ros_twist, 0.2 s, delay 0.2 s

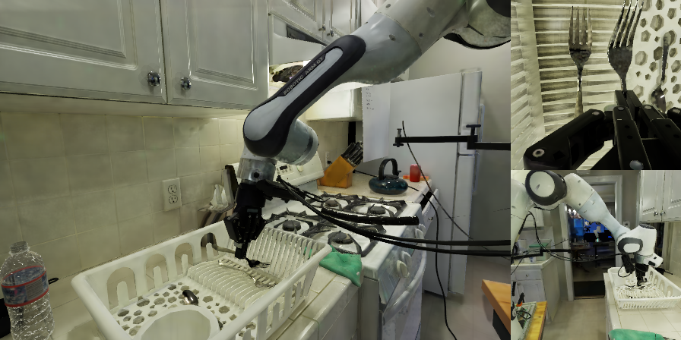R 676 68 107, 10 28 -96, 24 93 30, 7. Camera 397 534 385, 44 -88 -15, -89 -45 -3

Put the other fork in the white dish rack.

twist: {linear: {x: 0.028, y: 0.100, z: -0.071}, angular: {x: -0.07, y: 0.00, z: -0.03}}
gripper: {position: 0.000}
